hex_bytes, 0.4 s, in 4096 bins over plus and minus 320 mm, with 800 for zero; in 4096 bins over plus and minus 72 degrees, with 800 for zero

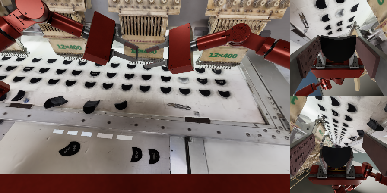R 14 335 464, -86 46 25, -7 37 -93, 67. L -43 314 465, 84 53 14, 8 -36 93, 50. Base. Head 0 52. Camera 534, 0 78 62, 100 0 0

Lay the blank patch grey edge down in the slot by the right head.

7F07F97F880A7F38064C08008008008008008007F9800800800800800
